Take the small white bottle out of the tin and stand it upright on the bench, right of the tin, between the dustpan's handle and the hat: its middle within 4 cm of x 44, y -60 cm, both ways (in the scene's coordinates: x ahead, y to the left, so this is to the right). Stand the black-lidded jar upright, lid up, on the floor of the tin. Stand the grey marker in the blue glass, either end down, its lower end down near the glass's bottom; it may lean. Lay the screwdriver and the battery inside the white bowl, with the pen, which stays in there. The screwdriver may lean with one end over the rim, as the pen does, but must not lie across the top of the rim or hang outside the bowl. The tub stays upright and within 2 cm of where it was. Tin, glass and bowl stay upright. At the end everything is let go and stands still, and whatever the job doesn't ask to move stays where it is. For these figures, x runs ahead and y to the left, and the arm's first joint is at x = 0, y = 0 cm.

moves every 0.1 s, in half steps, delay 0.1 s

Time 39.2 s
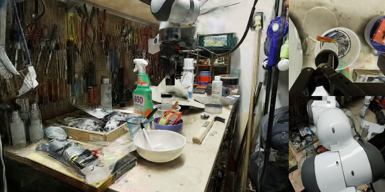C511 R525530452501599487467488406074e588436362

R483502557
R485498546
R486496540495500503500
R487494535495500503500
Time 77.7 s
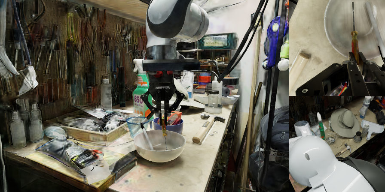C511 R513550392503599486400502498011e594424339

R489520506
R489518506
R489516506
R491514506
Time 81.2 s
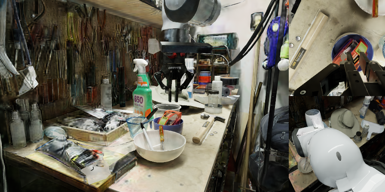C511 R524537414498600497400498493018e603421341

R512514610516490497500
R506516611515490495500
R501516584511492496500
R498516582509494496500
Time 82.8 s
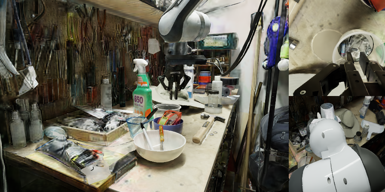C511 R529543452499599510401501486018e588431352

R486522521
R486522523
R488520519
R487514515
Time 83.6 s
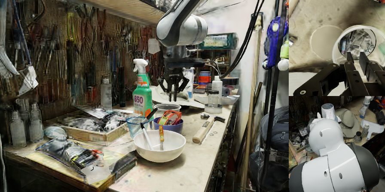C511 R528545455499599510401501486018e585433354

R491508506
R495506505
R496504503
hold
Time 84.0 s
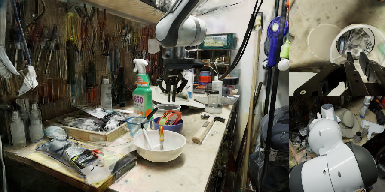C511 R527546456499599510401501485018e584434355

hold
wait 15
R501510496
R498522492496500501500
R498544488494502499500
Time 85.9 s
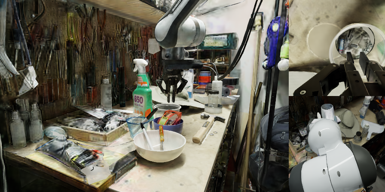C511 R527547456499599510401501485018e584435355

R497566486491504498500
R497578486491504496500
R497584486491504496500
R495564487493504497500
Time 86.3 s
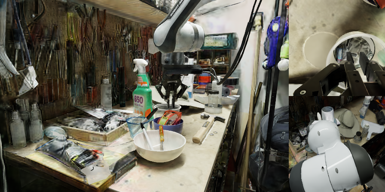C511 R526553453499600506401500487018e582436356

R493544487
R493524487
R492514483
R496510480
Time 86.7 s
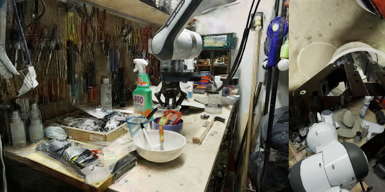C511 R525560450500600503401500487018e580439357

R497510476
R500506480
R501504484504502497500
R510500500508502490500
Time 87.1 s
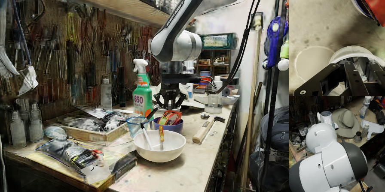C511 R524561449500600503401500486018e579439357

R517500513511502483500
R520500516512502481500
R523502522514500479500
R522506526514500477500
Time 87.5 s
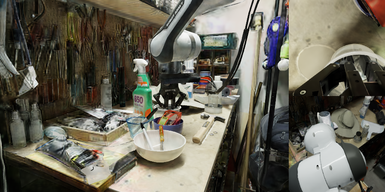C511 R525560449503600506401504486018e579439356

R521508530514500477500
R519508531513500475500
R514506530514502477500
R514506530514502477500
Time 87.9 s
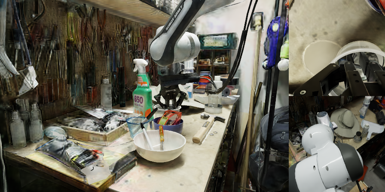C511 R527561451510599510402511485018e577440355

R514504530513500475500
R514502528514500477500
R511502524510502482500
R510500518509502484500
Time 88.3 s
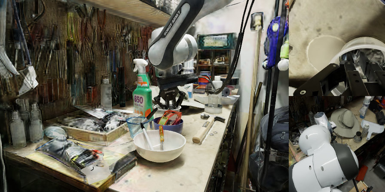C511 R528561454516598515403518485018e574442355

R509500516505502487500
R509498514506502489500
R509498513506502489500
R506498509504502491500
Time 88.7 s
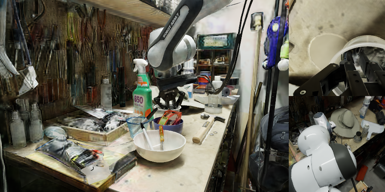C511 R529561455519597516403521485018e573443354

R501500506503502493500
hold
hold
hold
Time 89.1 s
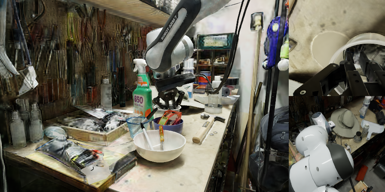C511 R529561456523596518404525486018e572444354

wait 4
R500502502502500500500
R501504506
R502508512505498497500
R501510516507498496500
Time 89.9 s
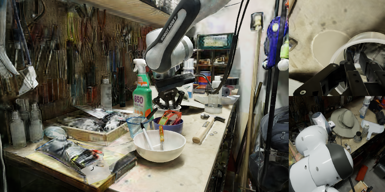C511 R529561456523596518404526487018e571444354

R502512518507498496500
R499512516506498499500
R497514515
R497510513
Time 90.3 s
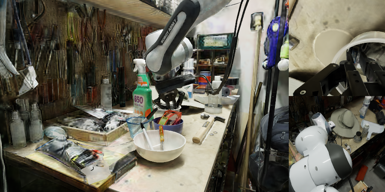C511 R531562457525595519405528487018e571445354

R494508511
R494506511
R494504511
R494504511
R496504509
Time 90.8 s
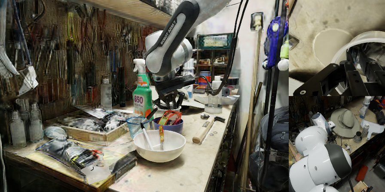C511 R531563458526595519405528487018e570446355

R495506507
R497504505
hold
hold
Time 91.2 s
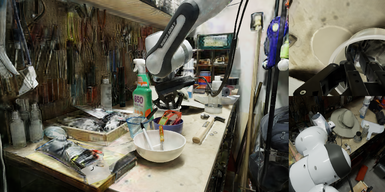C511 R530563459525595521405528486018e570446355

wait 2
R502504498
R502510498
R502514500
R502518500
R502516498
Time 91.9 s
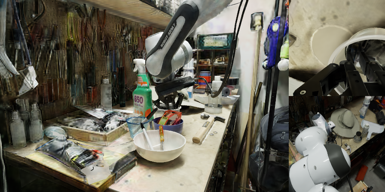C511 R530564459525594522405528486018e569446355

R502512498
R502512498
R501512496
R501512496500502500482
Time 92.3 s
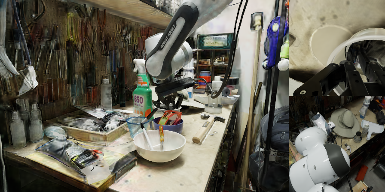C511 R530565459525594522405528486018e569447355

R501510496498502500482
R501510496498502500486
R501508496498500500491
R501508496498500500491
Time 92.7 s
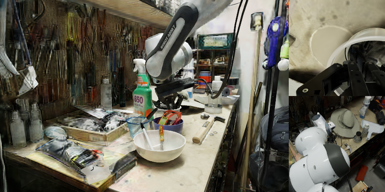C511 R530565459525594522405528487009e569447355

R501508496498500500491
R501508496
R501508496
R501508496
R501508496
R501508496
R501508496
R501508496
R501508496
R501508496
R501508496
R501508496
R501508496
R501504496
R499500496
R499488494497500507491
R497476495497500513491
R494458489497500523491
R492438481494500532491
R495414464492498538491
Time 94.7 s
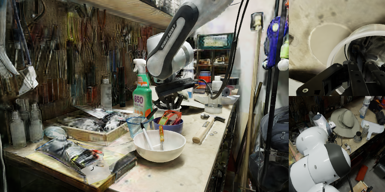C511 R530564461521595522404524488009e570446355

R496394450488496541491
R500386418489494537491
R504386391490494531491
R502406371492494522491
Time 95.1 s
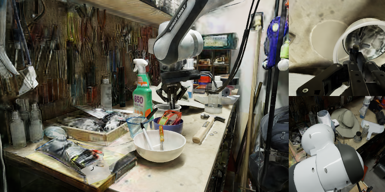C511 R529553458506598521401509490009e579437353

R504424362493494514491
R509438365495496507491
R514456397497498505491
R512466401
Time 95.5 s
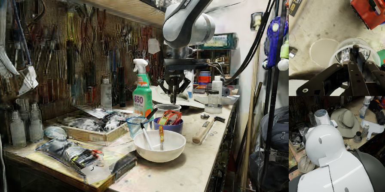C511 R527544443500598518401502488009e591427346

R510474402498502502491
R507478392498504502491
R504480411
R502480408497504505491
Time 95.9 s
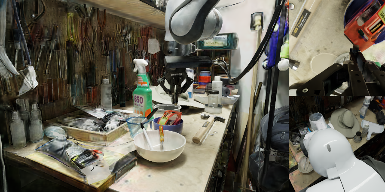C511 R527542430500598517401502490009e599423342

R501482406497506505491
R499482396496506503491
R500482410
R500482408498504502491
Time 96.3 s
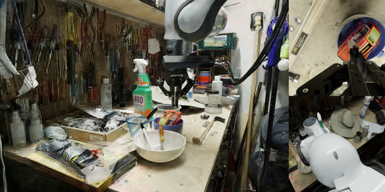C511 R525542419500599516400501493009e604421340

R503484405498506502491
R503484395498506500491
R504484411
R502488412496504501491
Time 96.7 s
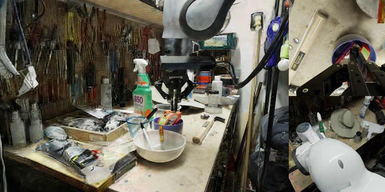C511 R523543407500599516400501496009e608420338

R502492412
R499496404498504498491
R502494422
R498502423
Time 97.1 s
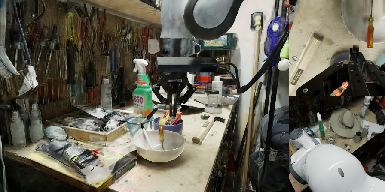C511 R520544395500599515400500499009e610419336

R495510424
R490516420
R490528431
R491536447
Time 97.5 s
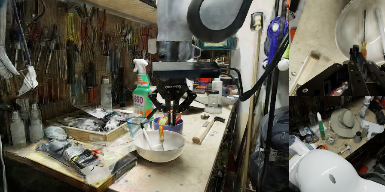C511 R518547383501599514400501499009e609419335

R496538468
R499538484
R501532494
R502528498
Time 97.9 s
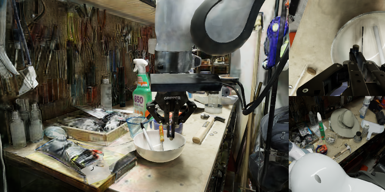C511 R516554378501599514400501499009e606420334

R502522498
R502512498
R504508497
R504508497
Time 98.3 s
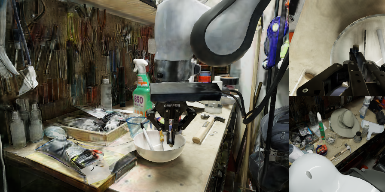C511 R516558378501599514400501499009e602420334

R504510497
R504506497
R504506497
R504504497
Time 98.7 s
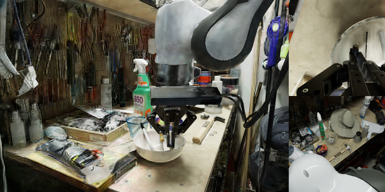C511 R517560378501599514400501499009e601421334

R504500497
R504496497
R504494497
R504494497
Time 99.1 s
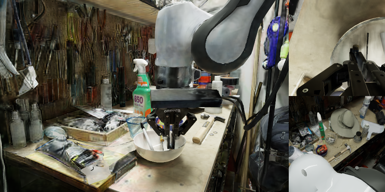C511 R517561377501599515400501499009e600421334

R504494497
R504494497
R504492497
R504492499
R504492499
R504494499
R502496500
R502500502
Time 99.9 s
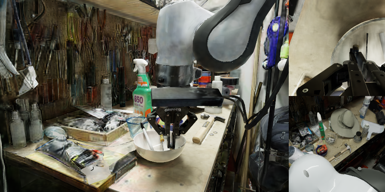C511 R517560377500599514400500499009e601421334

hold
hold
hold
hold
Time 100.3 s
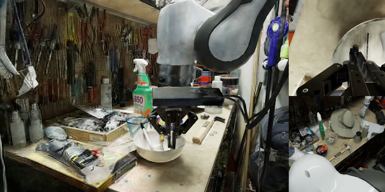C511 R517560377500599514400500499009e601421334

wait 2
R500500500500500500514
R500500500500500500509
R500500500500500500509
hold
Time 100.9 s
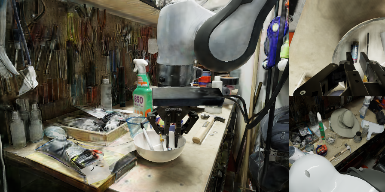C511 R517560377500599514400500499018e601421334

hold
hold
hold
hold
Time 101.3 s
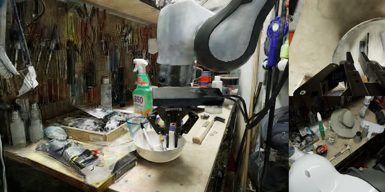C511 R517560377500599514400500499018e602421334

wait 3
R500488500
R502476498
R504444497
R507416494
R507392493
R507378493
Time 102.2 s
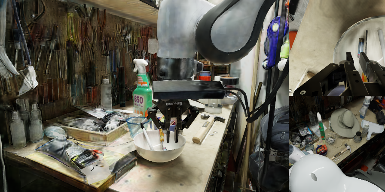C511 R518554377500599515400501499018e606420334

R507396493
R506416491
R505450493
R501474494
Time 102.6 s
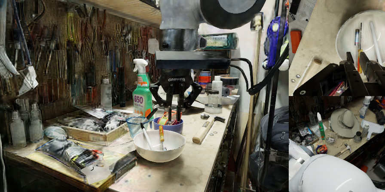C511 R519540376499599514400499499018e618418334

R497490496
R497496496
R497496496
R496496499
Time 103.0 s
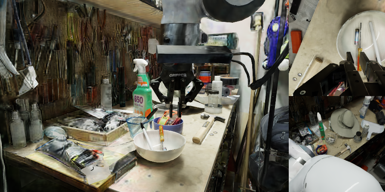C511 R519538376499599514400500499018e620417333

R496496503
R497496507
R499498506
R499500504
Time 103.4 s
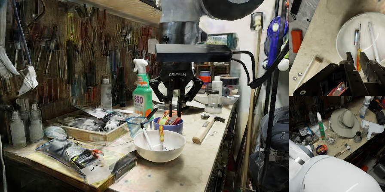C511 R519538375500599514400500499018e620417333

hold
hold
hold
hold
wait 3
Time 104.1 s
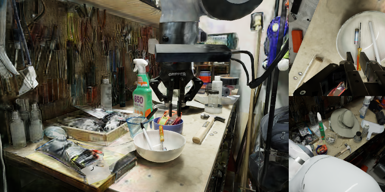C511 R519538376500599515400500499018e619417333

hold
hold
hold
hold
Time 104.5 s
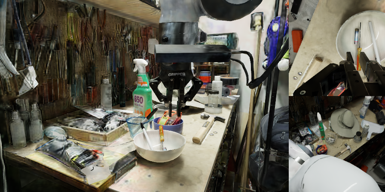C511 R519538376500599515400500499018e619417333

hold
hold
hold
hold
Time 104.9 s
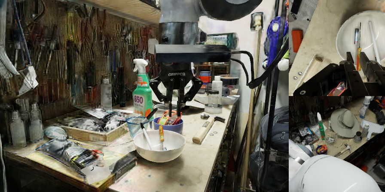C511 R519538376500599515400500499018e619417333

hold
hold
hold
hold
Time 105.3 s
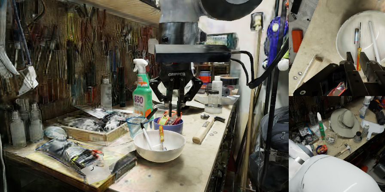C511 R519538376500599515400500499018e619417333

done
